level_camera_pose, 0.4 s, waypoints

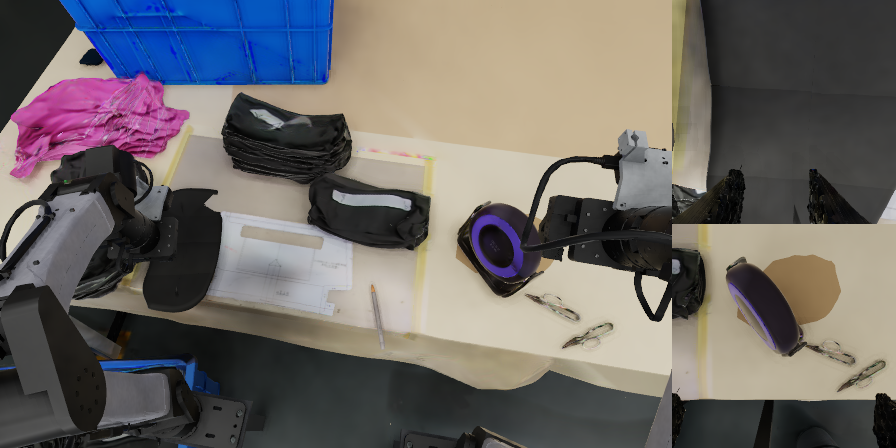R 298 454 206, 8 90 43, 98 0 -18, 94. L -309 691 283, -1 99 13, 100 1 5, 33. Camera 752, 0 90 44, 100 0 0
R574614302508590543598500482094 L423673321499599513600501505033

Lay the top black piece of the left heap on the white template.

R574613302 L417676321481597515598520494028
